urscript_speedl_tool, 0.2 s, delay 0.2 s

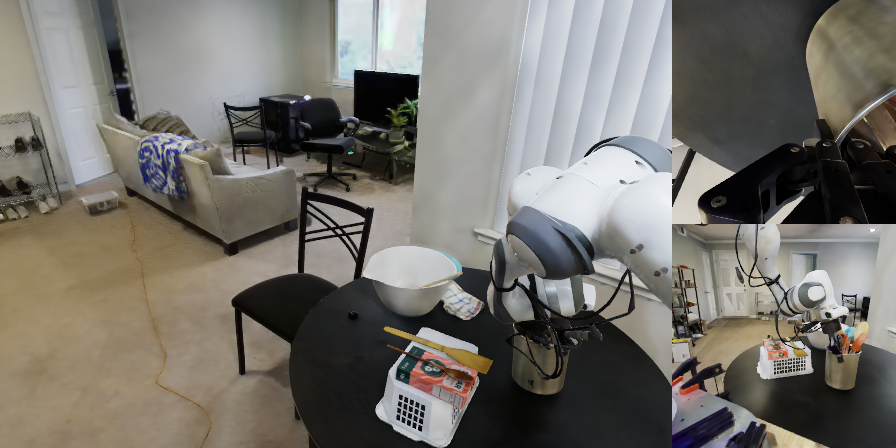R 554 743 868, 35 93 7, -27 3 96, 5. Camera 904, 0 41 91, 100 1 0

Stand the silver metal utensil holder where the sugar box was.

speedl(in_tool([0.076, -0.082, 0.020, 0.01, 0.01, 0.00]), a=5)
rq_move(255)
